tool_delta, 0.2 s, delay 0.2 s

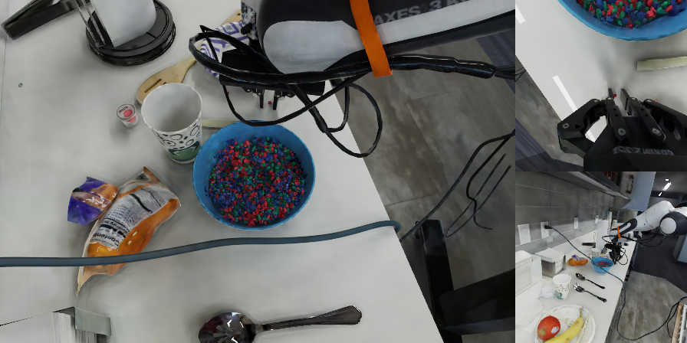R 25 524 409, 0 100 0, -99 0 14, 20. Camera 539, 1 89 46, 100 -1 0

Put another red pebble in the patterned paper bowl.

R500501501500500500498
